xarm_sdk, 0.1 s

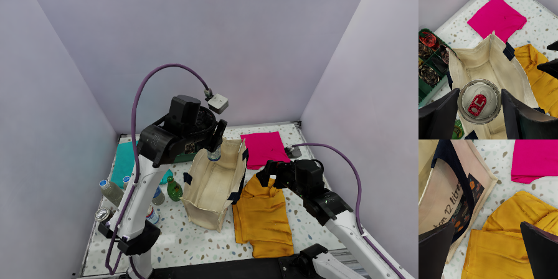R 300 -197 231, 83 29 -48, 14 -94 -32, 85. L 356 11 420, 59 -61 -53, -72 -69 -1, 53. Camera -42 51 901, 62 -4 -78, -9 -100 -2
right.set_servo_cartesian([299.7, -196.7, 231.5, -145.8, -54.8, -20.8])
right.set_gripper_position(850)
left.set_servo_cartesian([356.3, 11.2, 419.7, -179.2, -58.3, -46.8])
left.set_gripper_position(528)

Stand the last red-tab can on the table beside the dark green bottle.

right.set_servo_cartesian([299.7, -196.8, 231.5, -145.8, -54.8, -20.8])
left.set_servo_cartesian([329.2, 64.4, 438.7, -180.8, -58.0, -36.3])
left.set_gripper_position(122)
